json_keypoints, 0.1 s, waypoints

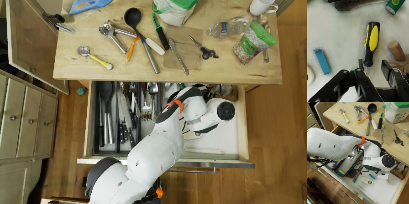R 620 -443 79, 22 2 -98, 93 -31 20, 40. Camera 412 -212 1127, 19 2 -98, 10 -100 0
{"arm": {"points": [593.5, -445.7, 195.9, 592.0, -433.6, 72.8, 647.7, -452.3, 84.9]}}

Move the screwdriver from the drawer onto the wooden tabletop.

{"arm": {"points": [596.7, -445.5, 182.9, 595.5, -434.5, 59.6, 651.5, -452.9, 72.2]}}
